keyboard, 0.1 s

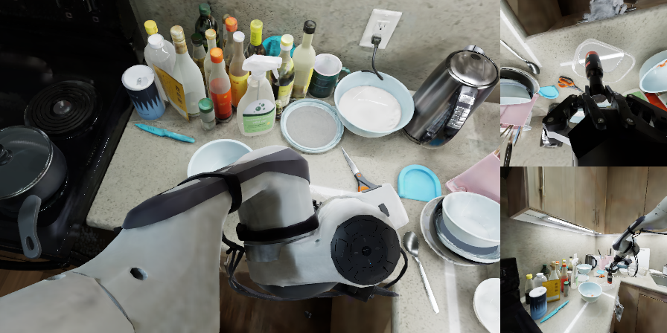R 172 628 213, 15 90 41, -93 -1 36, 34. Camera 805, 1 89 45, 100 -1 0

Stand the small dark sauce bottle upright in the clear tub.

> f5 x34
